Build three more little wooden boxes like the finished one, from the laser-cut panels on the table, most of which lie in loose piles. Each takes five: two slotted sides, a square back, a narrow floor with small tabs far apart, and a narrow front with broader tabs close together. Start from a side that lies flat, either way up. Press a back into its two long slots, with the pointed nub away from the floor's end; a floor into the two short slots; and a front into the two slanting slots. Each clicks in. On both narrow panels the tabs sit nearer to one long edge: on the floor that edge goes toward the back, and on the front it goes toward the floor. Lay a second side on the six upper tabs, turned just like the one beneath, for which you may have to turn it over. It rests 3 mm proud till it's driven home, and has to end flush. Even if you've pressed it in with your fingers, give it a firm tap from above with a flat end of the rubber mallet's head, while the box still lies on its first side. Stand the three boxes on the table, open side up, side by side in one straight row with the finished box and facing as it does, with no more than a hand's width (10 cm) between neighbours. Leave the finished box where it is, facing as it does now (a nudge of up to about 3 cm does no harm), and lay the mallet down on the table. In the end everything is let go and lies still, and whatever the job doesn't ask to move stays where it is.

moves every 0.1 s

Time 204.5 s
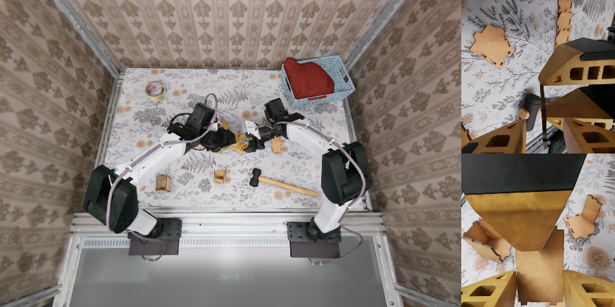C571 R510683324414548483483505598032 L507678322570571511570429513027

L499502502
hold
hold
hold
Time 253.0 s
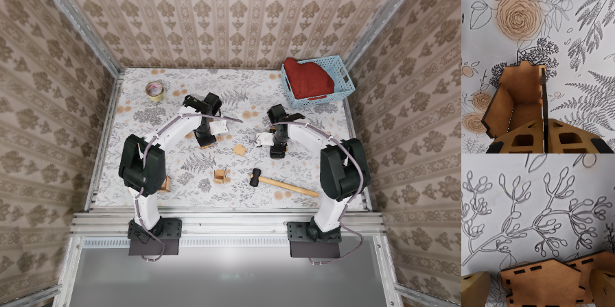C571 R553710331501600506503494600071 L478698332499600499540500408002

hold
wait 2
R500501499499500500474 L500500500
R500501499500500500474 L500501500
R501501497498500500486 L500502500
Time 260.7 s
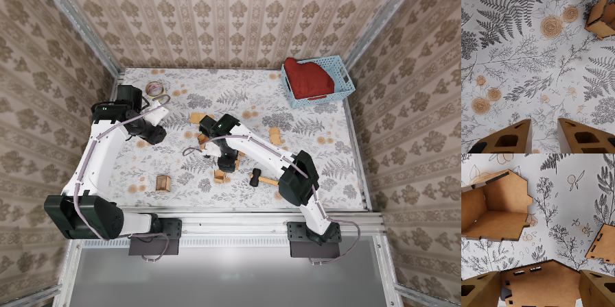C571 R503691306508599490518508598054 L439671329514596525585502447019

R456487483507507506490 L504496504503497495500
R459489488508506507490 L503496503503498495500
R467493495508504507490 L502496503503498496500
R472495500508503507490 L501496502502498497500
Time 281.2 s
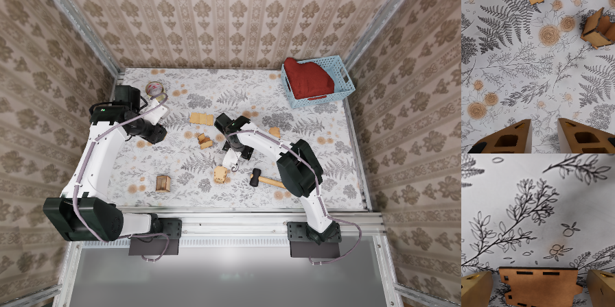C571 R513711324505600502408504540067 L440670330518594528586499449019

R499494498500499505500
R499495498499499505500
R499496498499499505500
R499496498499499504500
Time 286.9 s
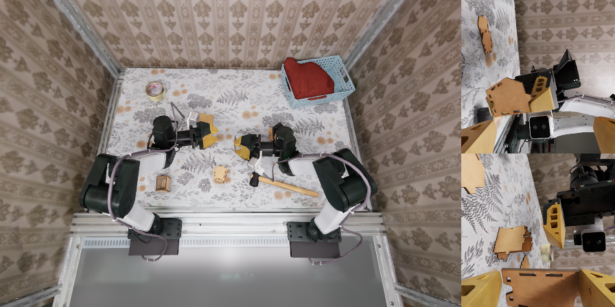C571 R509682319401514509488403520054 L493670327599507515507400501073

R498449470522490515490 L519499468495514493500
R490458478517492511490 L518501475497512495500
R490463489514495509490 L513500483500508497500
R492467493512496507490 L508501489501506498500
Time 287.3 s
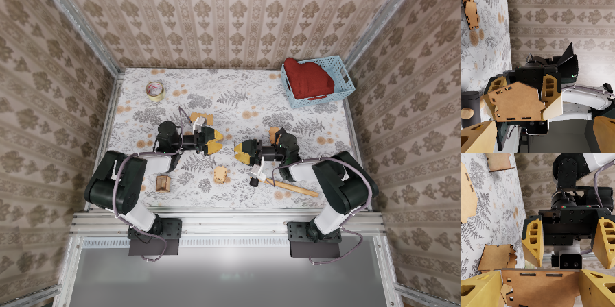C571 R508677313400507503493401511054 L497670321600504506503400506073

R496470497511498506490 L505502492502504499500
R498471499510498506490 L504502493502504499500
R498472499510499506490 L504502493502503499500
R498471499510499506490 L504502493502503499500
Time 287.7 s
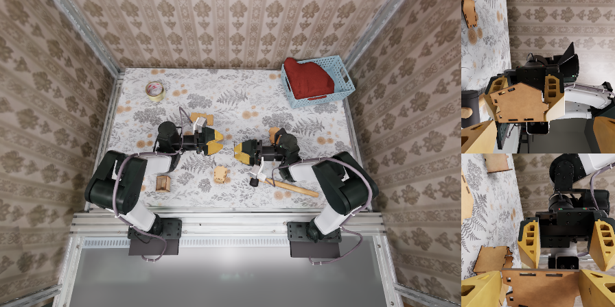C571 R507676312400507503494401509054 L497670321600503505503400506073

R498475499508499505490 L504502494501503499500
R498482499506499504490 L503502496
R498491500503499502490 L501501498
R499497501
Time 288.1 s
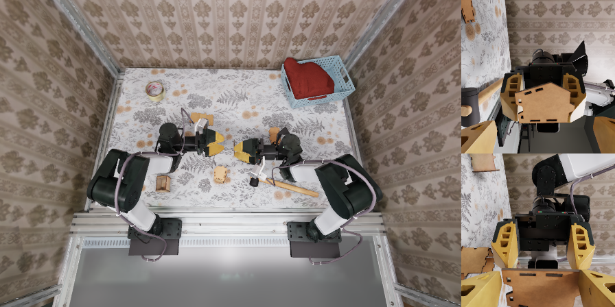C571 R507670312400502502498400502054 L498670319600502503502400504073

R499499502
R499499502
R499499503
R499500502
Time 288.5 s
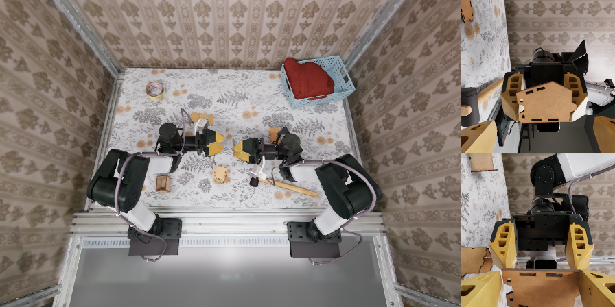C571 R507670312400501502499400501054 L498670319600502502502400504073

hold
R500502500
R500502500
R500502500
R500502500
R500502501
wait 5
L509500502500498500500
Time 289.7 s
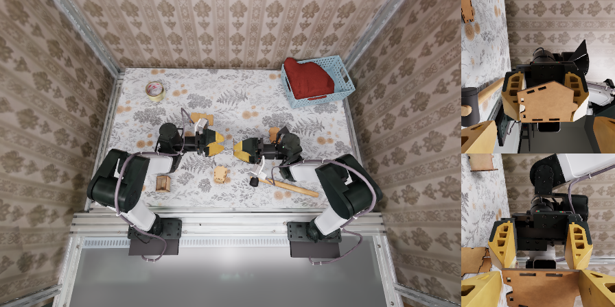C571 R507670312400501502499400502054 L499670319600502502502400504073

L515499504
L515498506500497499500
L514496509501496499500
L513493511503495499500
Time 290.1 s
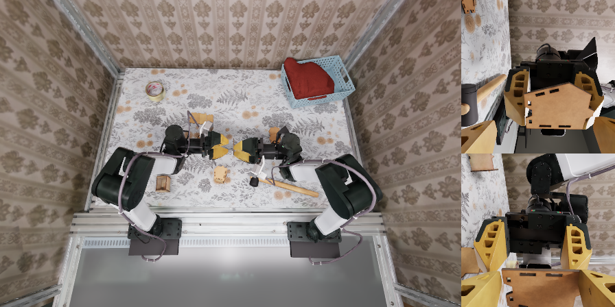C571 R507670312400502502498400502054 L503673317600503501503400509073

L513491511505496498500
L510489512505496498500
L509489513505496498500
L509488512506497498500
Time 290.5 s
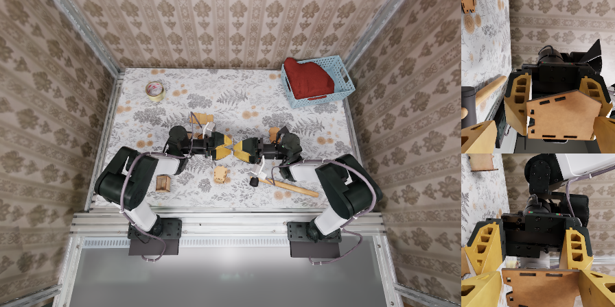C571 R507670312400502502498400502054 L506673317600504501504400509073

L511488511506498498500
L510489510505498498500
L510489509505498498500
L509489509505498498500
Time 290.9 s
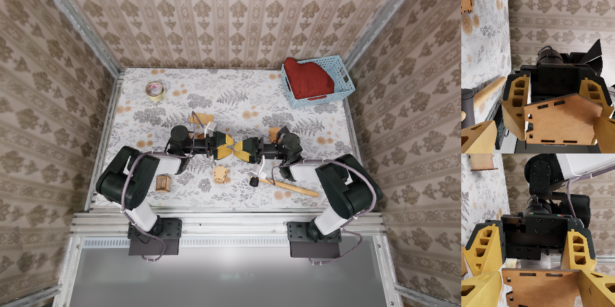C571 R507670313400502502498400502054 L507673317600504501503400509073

L509489509505498498500
L508489508505498498500
L508489508505498498500
L508489508505498498500
L508489508505498498500
R499500498 L507489507505498498500
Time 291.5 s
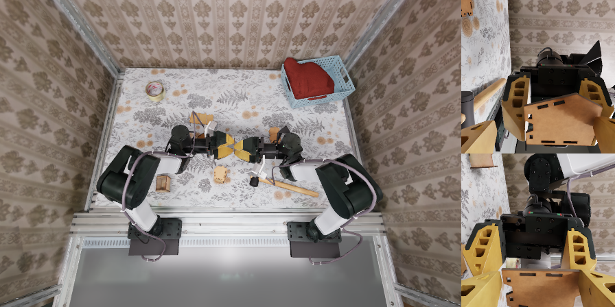C571 R507670313400502503498400502054 L507673318600504501503400508073

R499501497 L507489506505499498500
R499500497 L507489506505499498500
R498501497 L503489506505499498500
R498501496 L498489506505499498500
R498500496 L497489505505499498500
R498501497 L495489505505499498500
R498500497 L499485509504499498500
R498500496 L502482513504499498500
R499501497 L503480514504499498500
R499501496 L504479515504499497500
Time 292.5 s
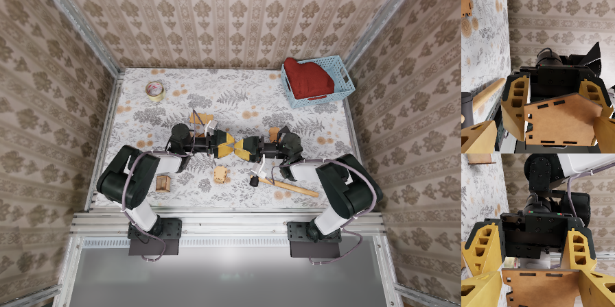C571 R507669314400501505499400501054 L507672319600503501503400509073

R499502495 L507480513504499497500
R498503493498497499490 L509482511505499498500
R498504492498496499490 L510483510505499498500
R498505491497496499490 L512484509505499498500
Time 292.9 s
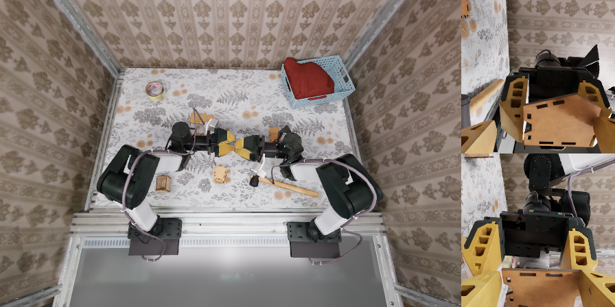C571 R508669315400500507500400500054 L508672320600503501503400509073

R497505490497495499490 L512484509505499498500
R497505489497495498490 L512485508505499498500
R497506489497495498490 L511485507505498498500
R496506488497494498490 L511485507505498498500
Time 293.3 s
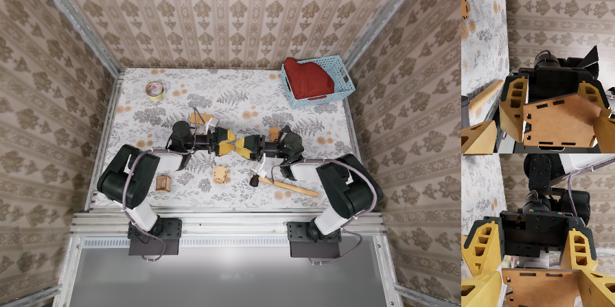C571 R508668316400500508500400499054 L508671321600503500503400509073

R496506488497494498490 L511486507505498498500
R496506488497494498490 L511486506505499498500
R496506488497494498490 L511485506505499498500
R496506488497494498490 L511485507505498498500
R496506488497494498490 L511486507505498498500
R496506488497494498490 L511486506505499498500
R496506488497494498490 L506489505504499498500
R496506488497494498490 L502492503503499499500
R496506488497494498490 L499494502502499499500
R496506488497494498490 L497496501
R496506488497494498490 L496497501501500499500
R496506488497494498490 L494498500
R496506488497494498490 L492499500500499500500
R497505489497494499490 L492498500502499500500
R498504490498495499490 L493495501504498499500
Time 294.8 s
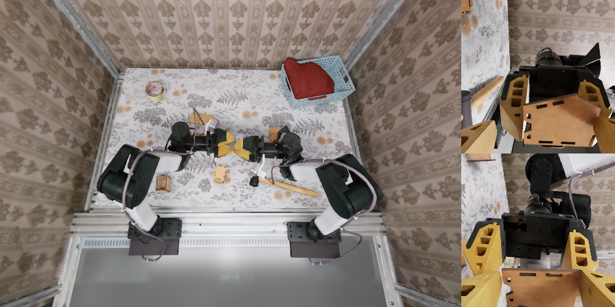C571 R507669314400501505499400501054 L507672319600504499504401511073

R499502493499496499490 L494493502506497499500
R499502494 L494492502507496499500
R499500496 L494490504508496499500
R500499497 L494488505508496498500
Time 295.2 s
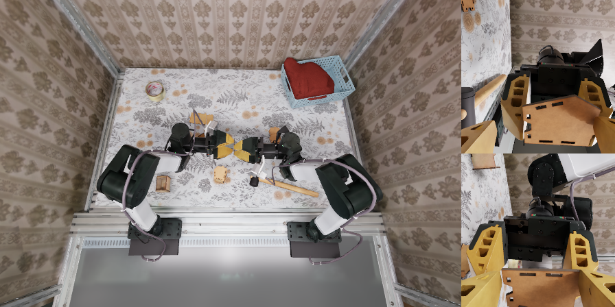C571 R507670313400503503497400503054 L507674318600504498504401511073

R500498498 L495487505508496498500
R500498499 L495487505507496498500
R500497499 L495487506507496498500
R500498499 L495487506507496498500
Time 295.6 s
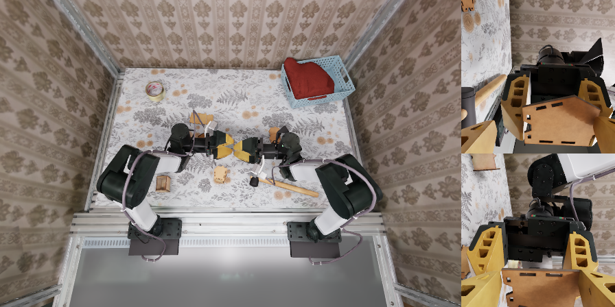C571 R507670312400503502497400503054 L507673318600504499504401510073

R501498500 L497487506507497498500
R501498501 L498488505506497499500
R504498507501504501490 L498494502503499499500
R506498511501506501490 L498499501
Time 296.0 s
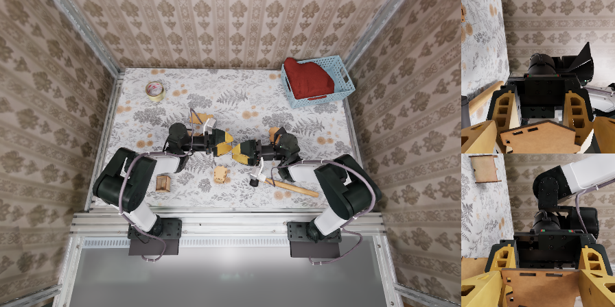C571 R505670309400502497497400502054 L506669319600502502502400503073

R505498510501506501490 L499503501
R504498509500505501490 L499504500
R504499507500504501490 L499504500
R503500506499504500490 L500504500
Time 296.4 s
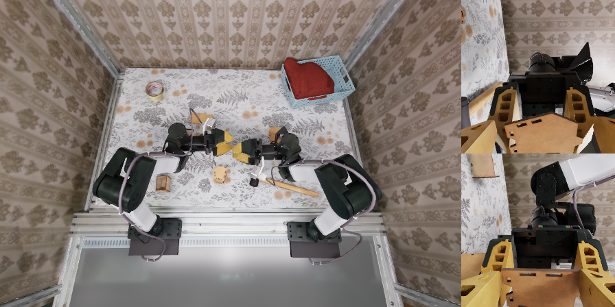C571 R506670311400502499498400501054 L506669319600502502502400503073

R501501503499503500490 L500504500
R500501502 L500504500
L500504500
L500504500
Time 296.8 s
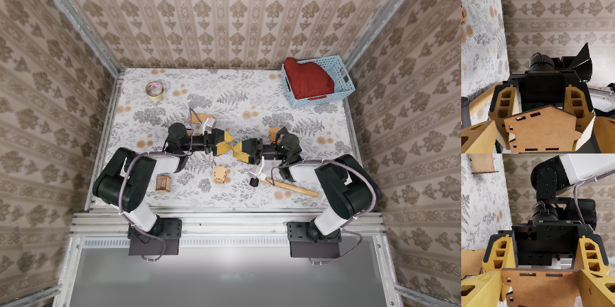C571 R506670311400502501498400502054 L506669320600502502502400503073

L500503500
hold
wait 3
L503500499
L505500498
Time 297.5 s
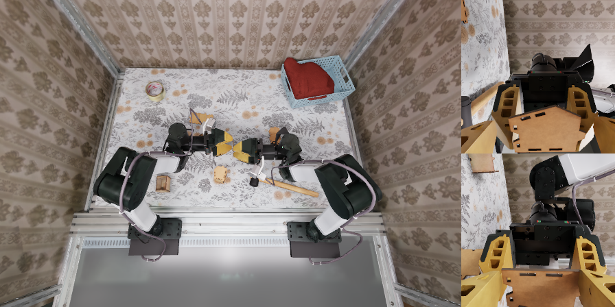C571 R506670312400502501498400502054 L506670320600502503502400504073

L506500498
L507500498
L508500499
L509499499
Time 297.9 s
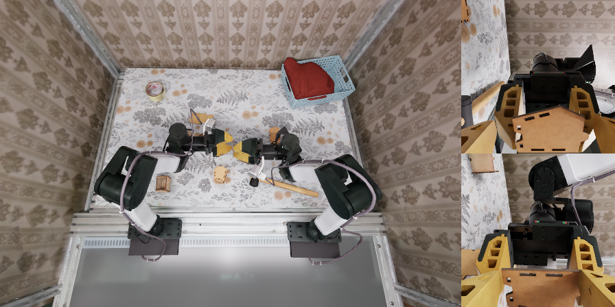C571 R506670312400502501498400502054 L506671320600503502503400506073

L509498499
L509497499
L508497500
L507497500
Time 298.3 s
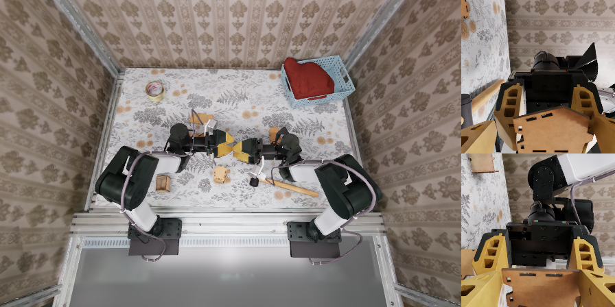C571 R506670312400502501498400502054 L507671319600503501503400506073

L506497501
L506497501
L506496501
L505497501
L503497501
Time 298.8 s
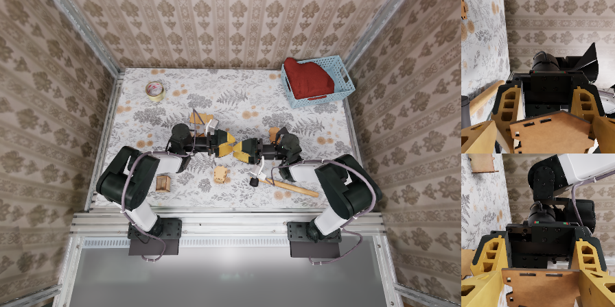C571 R506670312400502501498400502054 L508671319600503501503400505073

L501498501
hold
hold
hold
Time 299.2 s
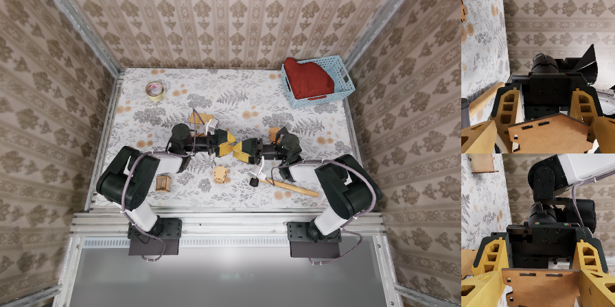C571 R506670312400502501498400502054 L508671319600502502502400505073

hold
L500499500501500500471
L500499499501500500471
L500499499500500500485
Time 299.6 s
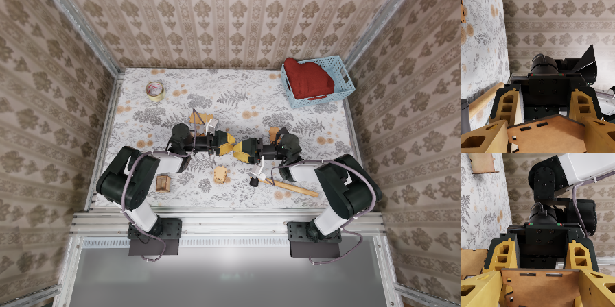C571 R506670311400502501498400502054 L508671319600502503502400504054

L500499499500500500491
L500499499500500500491
L500499499500500500491
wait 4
R500500500500500500514
R500500500500500500512
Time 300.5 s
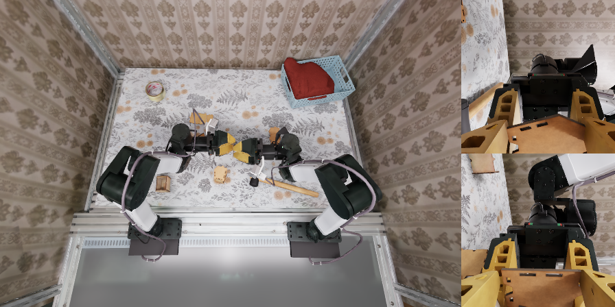C571 R506670311400502501498400502062 L509671319600502502502400504054

R500500500500500500508
hold
hold
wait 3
R507500500 L492500500
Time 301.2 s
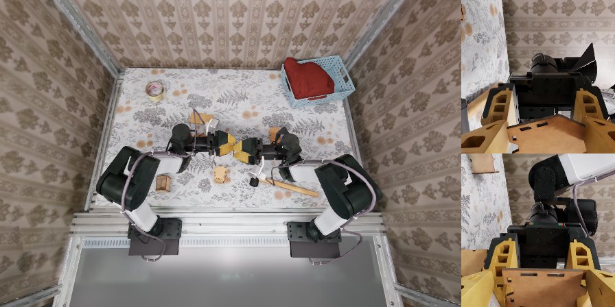C571 R506670312400502501498400502066 L509670319600502502502400504054

R513500500 L486501500
R521509513484505497500 L480518518491493508490
R526519524467509495500 L474536536482486515490
R522525534456513494500 L477548555478479524490
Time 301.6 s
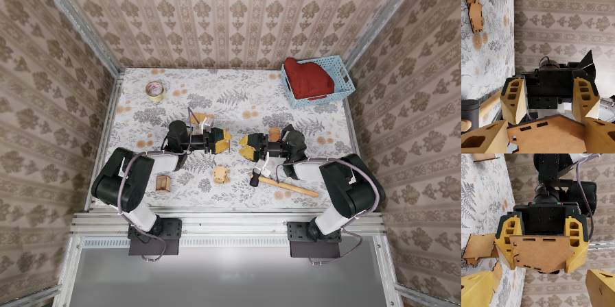C571 R513672318401505509497401516066 L504674326599510511508401513054

R516526541451516494500 L483552568477476530490
R510526545450519495500 L485553564478477538490
R510531546447521494500 L481560555477479544490
R512539543446523494500 L472566533474484550490
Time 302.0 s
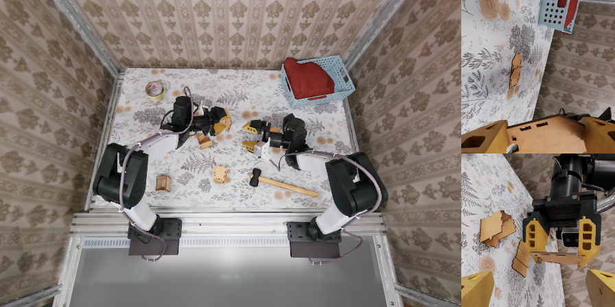C571 R515674332404515522499416554066 L501678349586540531532410529054

R513545541445525493500 L466567514473489553490
R515550536444526493500 L459558491473496554490
R516550533445527492500 L455548475473502554490
R519550528446529492500 L450535461473507553490
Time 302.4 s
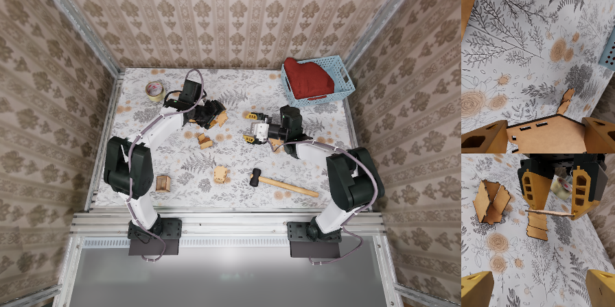C571 R518681343410531532510444582066 L494685356559575530560434545054

R521550524448530491500 L446524455474510553490
R523550517449531491500 L445514451475513549490
R525550513449532490500 L447507451475515545490
R528547506451533489500 L458505464481513535490
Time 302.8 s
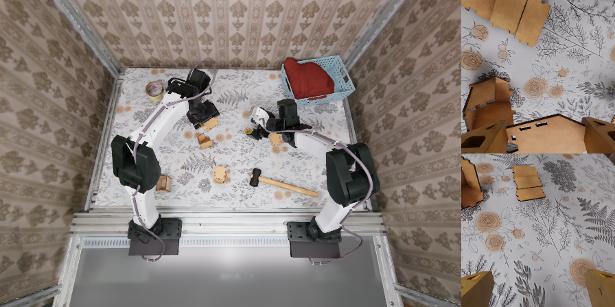C571 R523690352426555538536485592066 L481683349520597514586476545054

R531545502452534488500 L469504477487511528490
R534543495454535486500 L478520481488508519490
R536542490455535485500 L485535482488506514490
R539538483456536483500 L487543480487504510490
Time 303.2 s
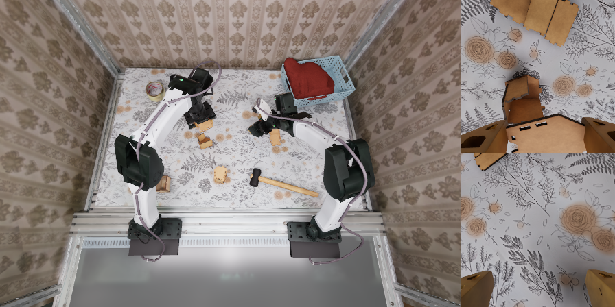C571 R531696354446577534564512576066 L476683346506599509591491540054

R541535479457537482500 L488545478486503509490
R545529473459538479500 L492539484489502507490
R547525468461538477500 L496532490492502505490
R547520466465536476500 L497527492493502504490
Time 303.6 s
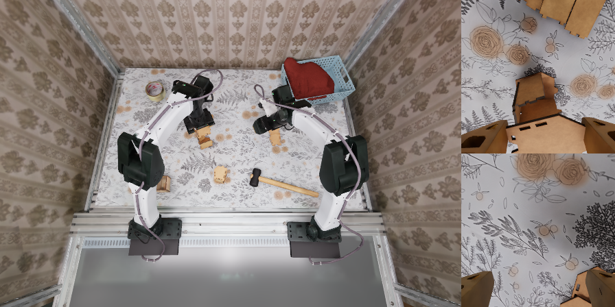C571 R541698351470593521588518544066 L475689343503600504592496540054

R545516466468534476500 L497526492493502504490
R541514469473530478500 L497525491493502504490
R537512471477526480500 L497524491493502504490
R529515476482519484500 L497523490493501504490
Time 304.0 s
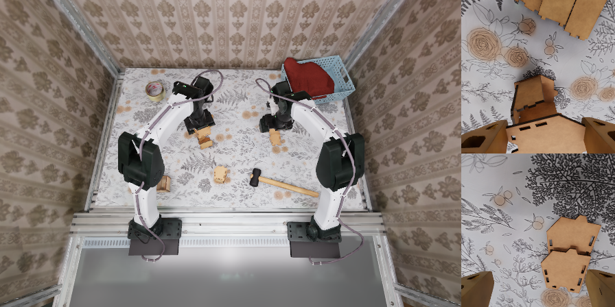C571 R549698347490599509598508516066 L475690343503600505592496539054

R522518481485514487500 L497521491493501504490
R516518485488509491500 L496521490493501504490
R512516488490505493500 L496520490493501504490
R510513489492503495500 L497518491493501504490
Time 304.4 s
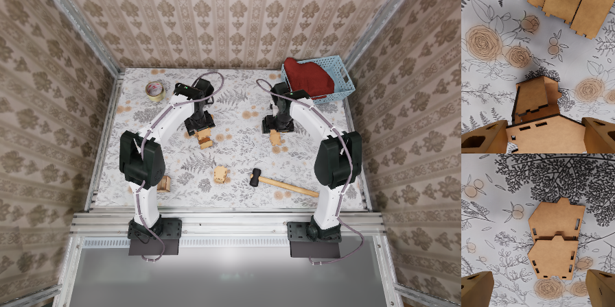C571 R552699345496600504600503508066 L474692342502600503592497539054

R509511491493502495500 L498512493495501503490
R508512491493502496500 L498504495497501502490
R508512491493502496500 L498499496
R506511492494501497500 L498498497
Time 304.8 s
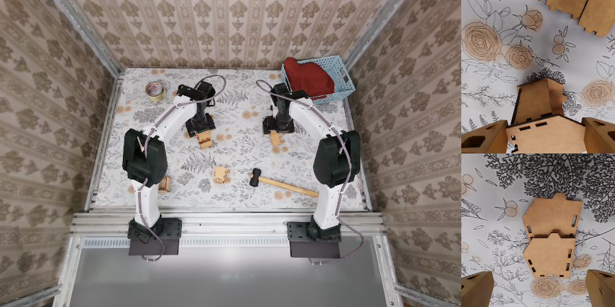C571 R553701344499600501600501506066 L474696342499600500592501538054

R505507494496501498500 L498498497
R502502497 L499498498
L499498499
L500498500
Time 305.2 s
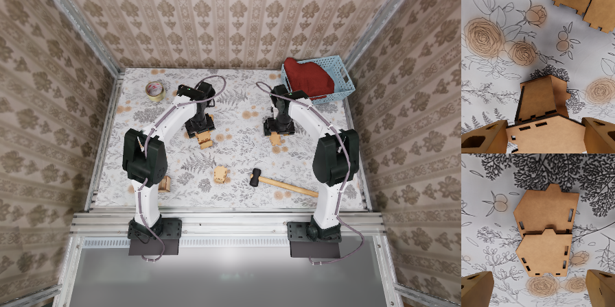C571 R554702343500600498600500505066 L474696341499600498592502538054

L500498501
L500498501
L501498502
L501498502
L501498502
L501498502
L501498502
L501498502
L501498502
L500498501
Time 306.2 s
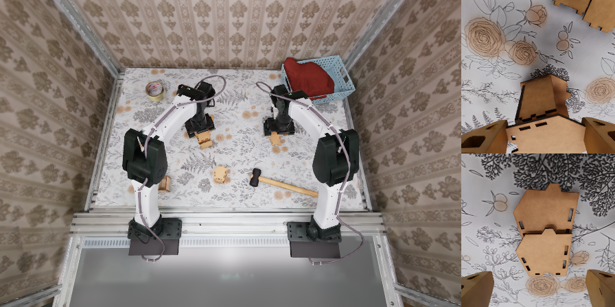C571 R554702342500600498600500505066 L474696341499600498592502538054

L500499501
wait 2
R500507508507500501500 L500500500
R501513514514500501500 L500501499
R501513514514500501500
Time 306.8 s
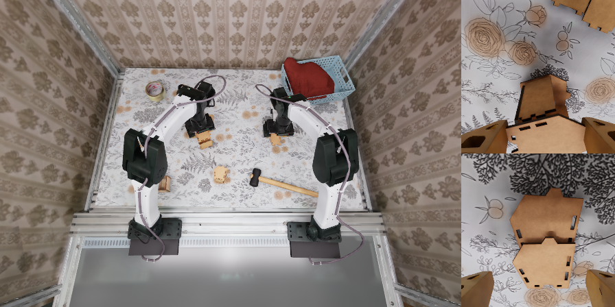C571 R555707342501600500600499505066 L474695341499600498592502538054

R502506509511500501500 L501501498
R501496511510500502500 L501502498
R502495505508500501500 L501502498500499500490
R503495500505500501500 L501502497
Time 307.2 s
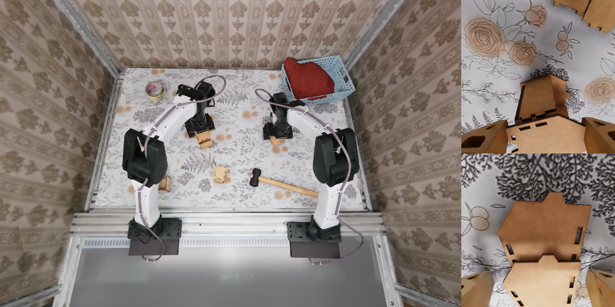C571 R555711343500600503600499505066 L474695341499600498592502538054

R503494500505500500500 L501502497
R503494500504500500500 L501503496
R503493501504500500500 L501504496
R503495500504500500500 L500504496
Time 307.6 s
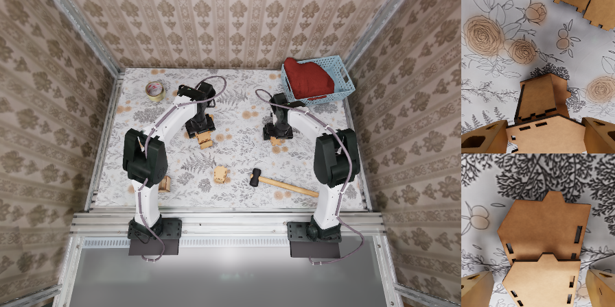C571 R555711343500600504600500505066 L474696340498600498593502538054

R503495500504500500500 L500503497
R503496501503500500500 L501502498
R503497501
R502497501
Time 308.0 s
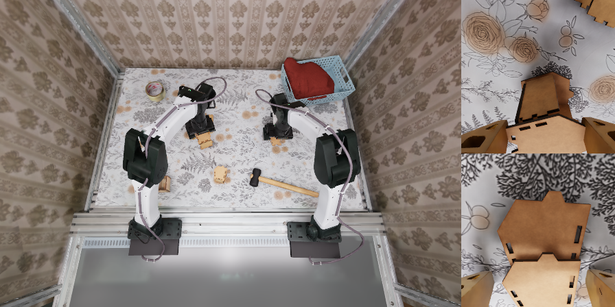C571 R555711343500600505600500505066 L474697339498600497593503538054

R503498500
R503498500 L501497501502498499490
R503499501 L500497500
R502499501 L500497500
